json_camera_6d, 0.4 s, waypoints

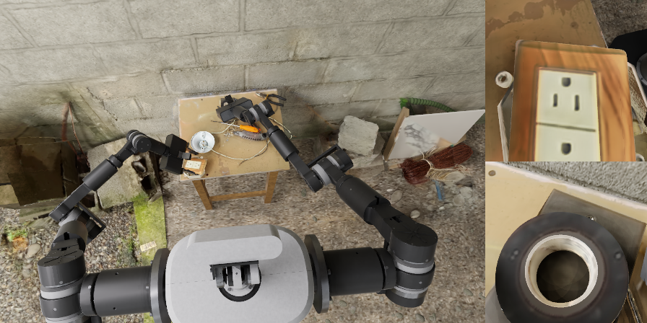R -68 -257 1486, -32 -33 89, 89 -43 16, 78. L -210 6 1388, 65 33 68, -13 94 -33, 80. Camera 1351, -1 -37 -93
{"right": {"position": [-0.068, -0.257, 1.486], "rotation": [-0.330, -0.839, -0.433, 0.887, -0.433, 0.163], "gripper": 0.078}, "left": {"position": [-0.210, 0.006, 1.388], "rotation": [0.749, -0.123, -0.652, -0.132, 0.935, -0.329], "gripper": 0.080}}

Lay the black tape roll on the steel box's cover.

{"right": {"position": [-0.065, -0.255, 1.461], "rotation": [-0.330, -0.837, -0.436, 0.887, -0.433, 0.161], "gripper": 0.078}, "left": {"position": [-0.213, -0.002, 1.369], "rotation": [0.748, -0.124, -0.652, -0.131, 0.936, -0.328], "gripper": 0.080}}
